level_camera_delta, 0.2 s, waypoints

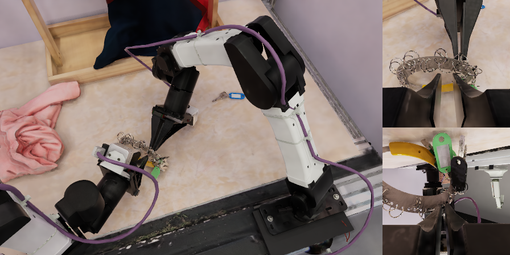R -89 632 336, -34 63 -69, 88 -5 -48, 6. L -125 640 307, 44 10 89, 90 2 -44, 17. Camera 724, -1 85 52, 100 1 0

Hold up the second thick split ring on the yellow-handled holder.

R499510515510500502494 L509491497502504496499
